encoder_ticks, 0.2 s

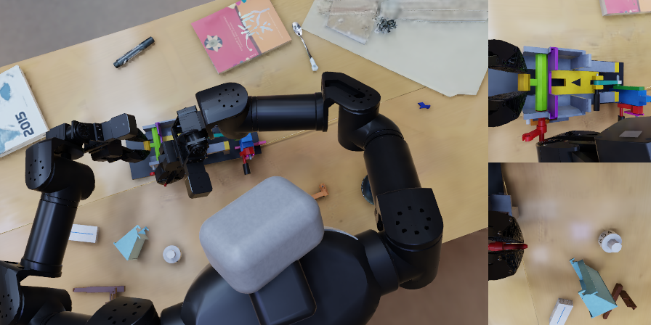R joints -60 -16 83 -87 21 -18 64, 319 148 103, -18 44 -88, 14 90 42, 7. L joints -31 47 -39 -100 -6 23 -79, 420 167 103, -9 -50 -86, -99 16 1, 24. Camera 96 24 1403, 15 -6 -99, -35 -94 0
1370,1865,2990,1055,2291,1843,2776,7,1698,2588,1600,910,1977,2312,1147,24

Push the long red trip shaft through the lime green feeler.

1366,1868,2990,1066,2289,1836,2775,0,1698,2588,1600,910,1977,2312,1147,0
